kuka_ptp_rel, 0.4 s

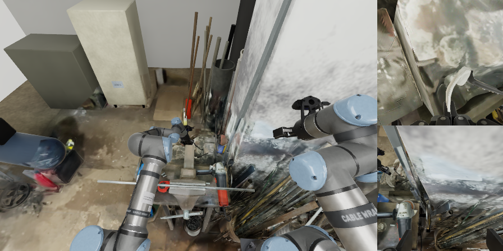R joints -71 -54 -112 -78 82 15, 372 -392 545, 45 0 -89, 3 -100 1, 88. L joints -97 -169 -52 -52 68 11, 766 4 -126, -9 -37 -92, -29 -88 38, 3. Camera -73 -21 1079, 67 3 -74, 6 -100 1

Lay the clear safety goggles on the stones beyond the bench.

L: PTP_REL {A1 -0.02, A2 -3.81, A3 2.95, A4 0.98, A5 -0.12, A6 -0.20}
L: GRIP(0.0)
